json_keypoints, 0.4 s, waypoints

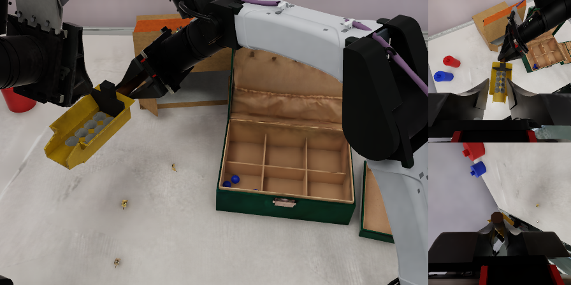R 339 140 183, 12 75 -65, -35 -58 -74, 18. L 262 190 269, 78 -37 -51, -42 -91 0, 39. Camera -246 -5 699, 67 0 -74, 1 -100 1
{"right": {"points": [324.2, 49.8, 260.7, 345.8, 150.9, 197.0, 332.5, 129.0, 169.0]}, "left": {"points": [168.0, 234.3, 329.6, 249.1, 163.4, 269.1, 274.2, 216.8, 268.9]}}

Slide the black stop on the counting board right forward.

{"right": {"points": [319.7, 50.9, 256.7, 334.0, 147.5, 186.0, 325.1, 132.7, 168.2]}, "left": {"points": [157.5, 231.0, 314.0, 235.5, 156.7, 253.2, 263.0, 209.7, 253.0]}}
